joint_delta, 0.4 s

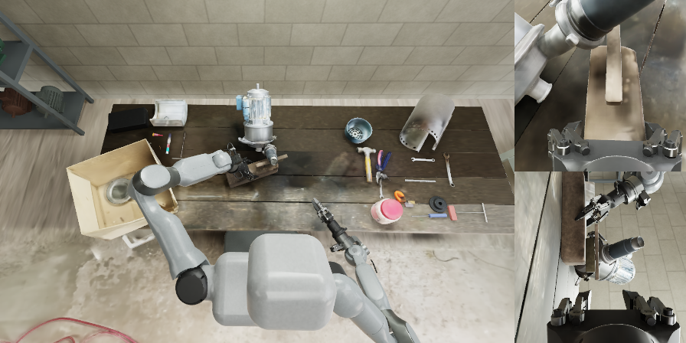R joints 62 -47 -137 110 -65 24 37, 339 -246 119, 82 57 2, -1 -1 100, 46. L joints 136 60 -68 -90 -86 11 16, 526 45 49, 21 -54 -81, -94 -35 0, 83. Camera 66 13 1278, 34 2 -94, 1 -100 -1

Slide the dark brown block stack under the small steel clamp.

L501501504499498505499498
